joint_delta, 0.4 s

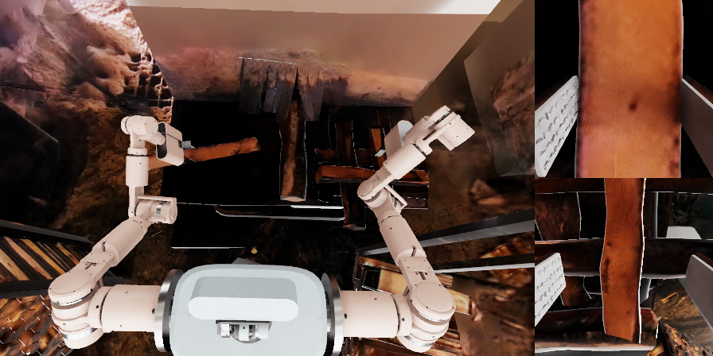R joints -38 91 130 -87 -37 132 40, 480 -453 237, -6 12 -99, -100 -1 6, 81. L joints -130 -97 91 -74 -18 107 68, 555 297 110, 9 -39 -92, -98 -20 -1, 63. Camera 76 -30 1238, 32 0 -95, 2 -100 1

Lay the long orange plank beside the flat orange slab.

R498498501499501499498501 L489490648447469474318459
